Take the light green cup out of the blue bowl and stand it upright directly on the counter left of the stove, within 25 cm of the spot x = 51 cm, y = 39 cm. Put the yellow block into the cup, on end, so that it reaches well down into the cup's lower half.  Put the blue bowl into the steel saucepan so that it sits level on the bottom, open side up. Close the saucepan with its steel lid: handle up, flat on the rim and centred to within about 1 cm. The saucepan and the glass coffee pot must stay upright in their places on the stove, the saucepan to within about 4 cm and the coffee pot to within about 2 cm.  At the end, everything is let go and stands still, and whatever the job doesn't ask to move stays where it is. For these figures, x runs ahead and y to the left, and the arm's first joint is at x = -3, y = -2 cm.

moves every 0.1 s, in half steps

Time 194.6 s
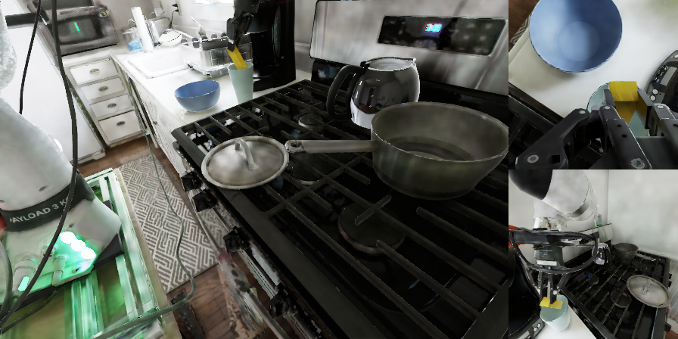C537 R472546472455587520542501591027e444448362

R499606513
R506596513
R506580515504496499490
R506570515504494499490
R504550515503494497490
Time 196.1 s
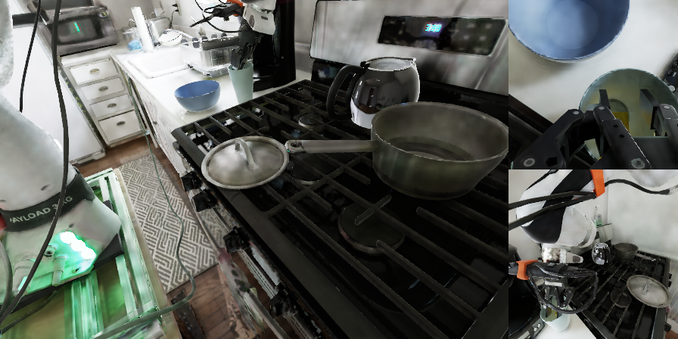C537 R472564474455587520541500591036e449454366

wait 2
R498496499
R497496497
R497498497
R495498497
R495498497
R497498497
R497498497
R497498497
R499498496
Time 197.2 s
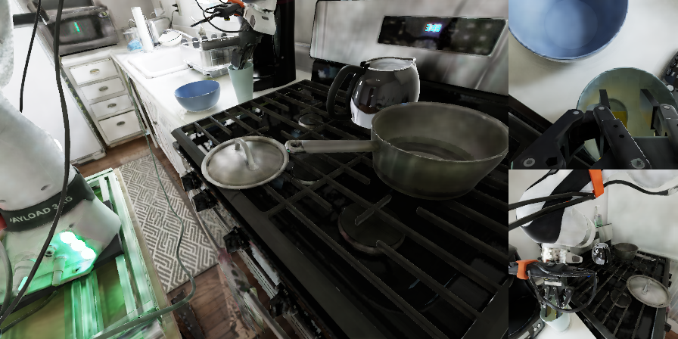C537 R472564474454587520541500591036e449455366

hold
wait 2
R499466498
R499436498
R491388484510492489500
R482352470518484483500
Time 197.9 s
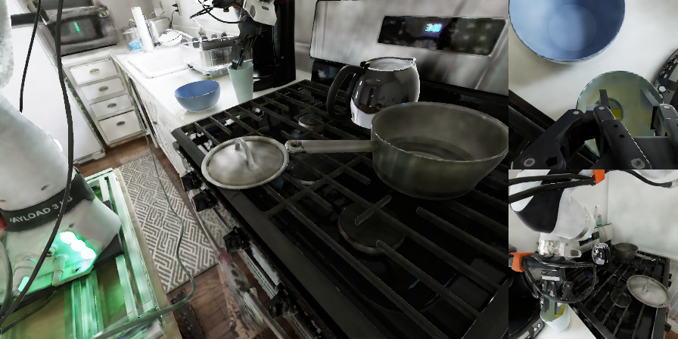C537 R473556475456587521538497592036e446452364

R462358452522468475500
R446382432523456471500
R436444424519444472500
R430496424514434476500
R430540432507428480500
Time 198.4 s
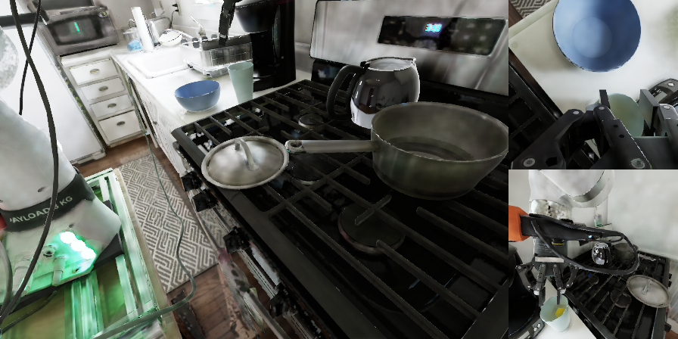C537 R464538467464591519505482598036e432439356

R434566441504426482500
R441580450500424484500
R443582457499422482500
R444588469500430485500
R445594480501438487500
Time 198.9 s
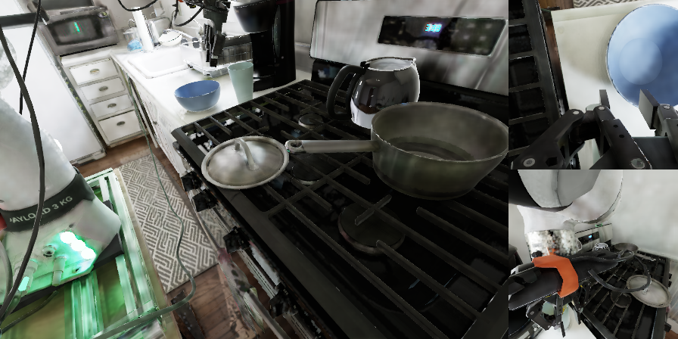C537 R453551457468595500458486590036e430438357

R456592491504460493500
R467586501505478495500
R481560507508490498500
R492536508508494498500
R499518511508496498500
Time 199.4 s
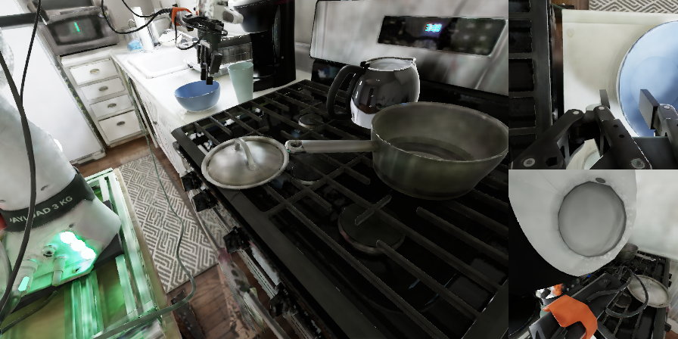C537 R448562455470595495447488584036e433440360

R501510510507498496500
R501508510507498496500
R501508510505498497500
R500508506
R497506505
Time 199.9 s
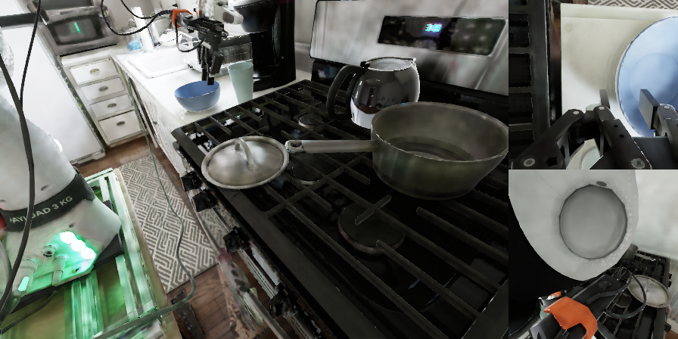C537 R449563456471596497446487583036e433440360

R497504503
hold
hold
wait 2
R494520500
R487542499
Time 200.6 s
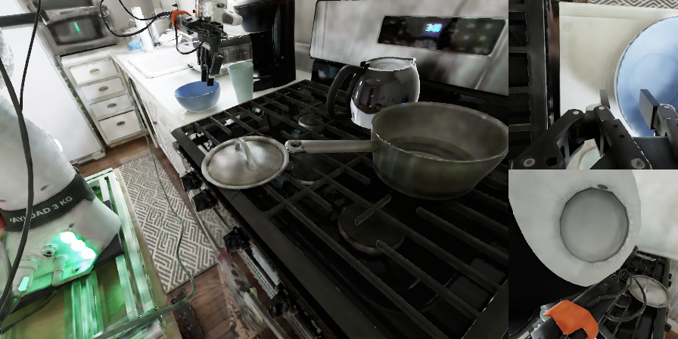C537 R448564456472596497446486583036e433441361

R483558498
R481566499
R484562500
R487556499
R494536500
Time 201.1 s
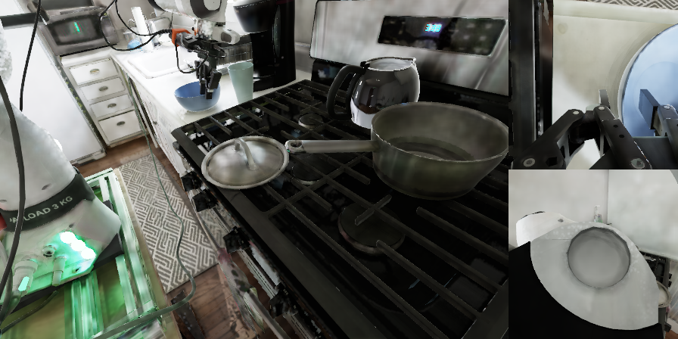C537 R444575456471596497444485581036e436444363

R498520501
R502506501498506499500
R504500501498506499500
R506500500498506499465
R506500500498506499465
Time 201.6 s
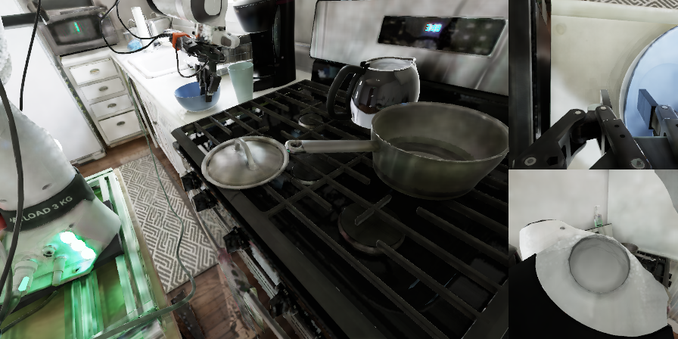C537 R444577456470596497445485582028e437445364

R504500501499504498467
R502498501499504498477
R502498501499502498487
R502498499500500500495
R501498498500500500495
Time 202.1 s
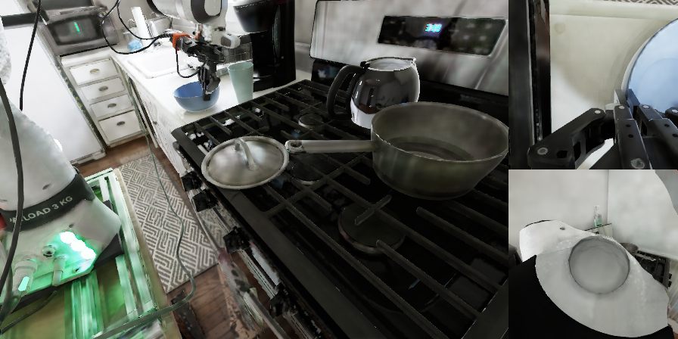C537 R444577456471596498446486583005e437444364

R501498498500500500495
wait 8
R497468495
R493440489
R495392472
R494352454
R518344421497496505495
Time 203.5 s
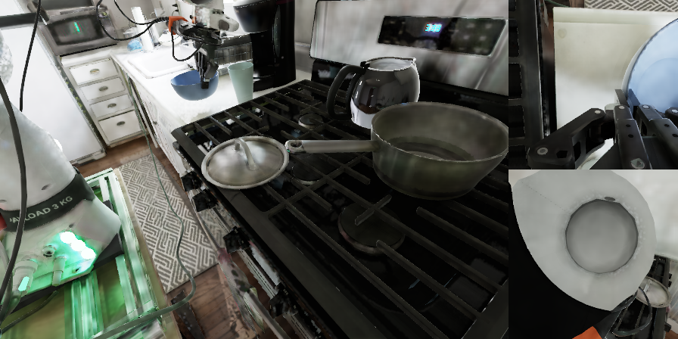C537 R446564455471596498447486584005e430439359

R539352390497494505495
R561384366498494507495
R575412356498494509495
R582430352499494511495
R583438355499494513495
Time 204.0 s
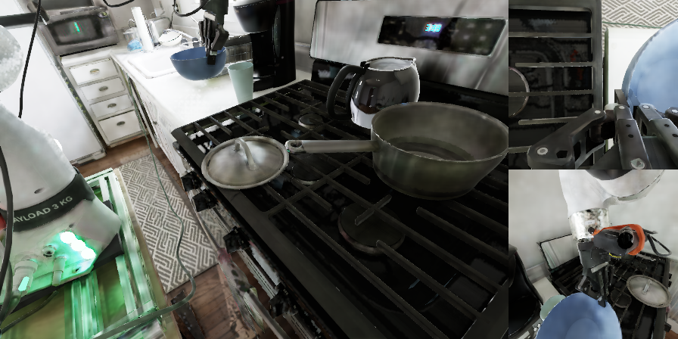C537 R461542432470595496446487583005e415430347

R583438360502494514495
R582436364502492514495
R583436368502494514495
R584434374501494512495
R593438376501496510495
